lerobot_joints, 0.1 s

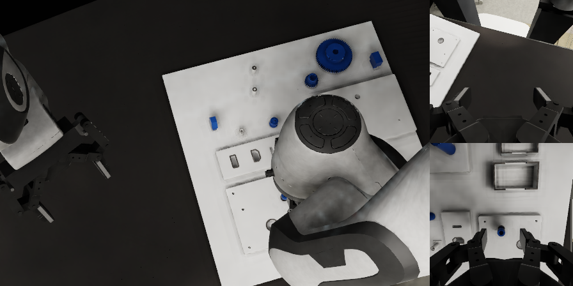R joints 34 -1 -19 -168 -1 168 70, 323 -166 60, 1 0 -100, -99 17 -1, 47. L joints -8 9 -3 -124 -12 106 115, 421 119 189, -46 -12 -88, -26 97 0, 85. Camera 168 33 1017, 28 -13 -95, -42 -91 0
{"right_j1.pos": 33.6, "right_j2.pos": -1.2, "right_j3.pos": -19.5, "right_j4.pos": -168.1, "right_j5.pos": -1.0, "right_j6.pos": 167.5, "right_j7.pos": 69.7, "right_grip.pos": 56, "left_j1.pos": -7.8, "left_j2.pos": 8.7, "left_j3.pos": -3.3, "left_j4.pos": -123.9, "left_j5.pos": -12.0, "left_j6.pos": 106.4, "left_j7.pos": 114.7, "left_grip.pos": 100}

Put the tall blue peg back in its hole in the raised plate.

{"right_j1.pos": 34.3, "right_j2.pos": 3.8, "right_j3.pos": -17.8, "right_j4.pos": -166.2, "right_j5.pos": 6.2, "right_j6.pos": 169.7, "right_j7.pos": 64.5, "right_grip.pos": 56, "left_j1.pos": -7.8, "left_j2.pos": 8.7, "left_j3.pos": -3.3, "left_j4.pos": -123.9, "left_j5.pos": -12.0, "left_j6.pos": 106.4, "left_j7.pos": 114.7, "left_grip.pos": 100}
